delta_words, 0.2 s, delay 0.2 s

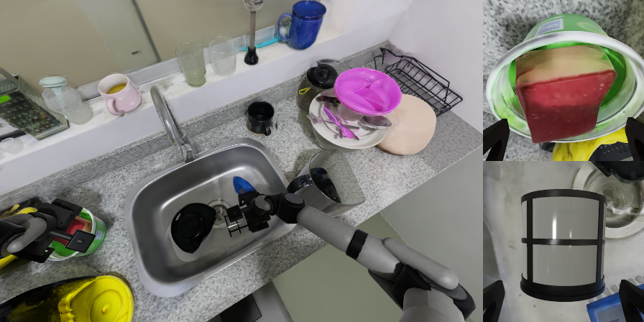R 8 737 154, -39 91 -15, -36 0 93, 89. L -487 548 78, -30 95 6, -30 -3 -95, 89. Camera 833, -1 89 46, 100 1 0

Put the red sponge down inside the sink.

R left 8 down 19 near 3 tipaway 0 open 1 L left 1 down 15 away 5 tipaway 0
